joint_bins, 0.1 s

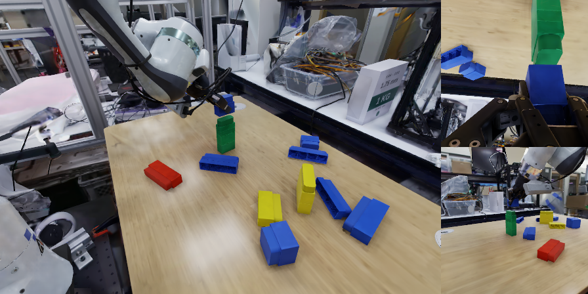R joints -8 7 20 -132 -104 169 110, 590 166 181, 69 -2 -72, 0 100 -3, 32. Camera 214 -398 474, 44 71 -55, 83 -55 -4

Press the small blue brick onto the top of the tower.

128 128 128 128 129 128 127 1
